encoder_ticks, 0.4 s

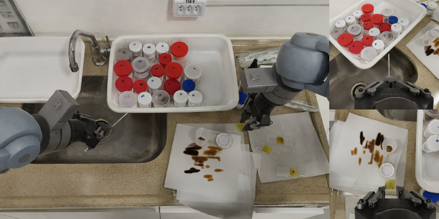R joints -105 -48 61 104 54 -23 -53, 426 -209 93, -3 14 -99, 100 8 -2, 24. L joints 83 41 -43 -130 -111 22 -2, 409 143 131, 39 -38 -84, -73 -68 -3, 1. Camera 121 6 836, 43 -1 -90, -1 -100 0
854,1502,2747,3233,2658,1789,1448,24,2996,2510,1556,565,787,2303,2030,1

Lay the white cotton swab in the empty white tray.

851,1480,2754,3249,2692,1802,1470,14,2905,2470,1676,575,799,2294,2040,0
